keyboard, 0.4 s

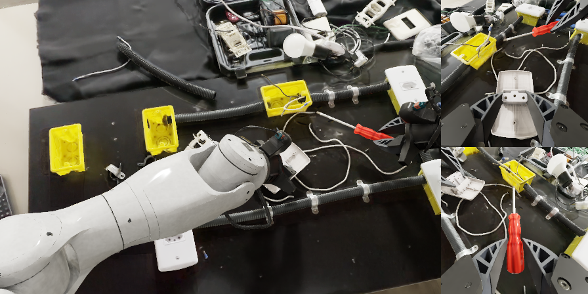R 354 801 415, -49 81 32, 48 -5 88, 26. L 129 809 363, 46 78 42, 67 0 -74, 46. Camera 860, 0 90 44, 100 0 0

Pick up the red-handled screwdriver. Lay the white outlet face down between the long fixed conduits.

R> d3 f32 w5 e1 j1 x26 L> f8 x46
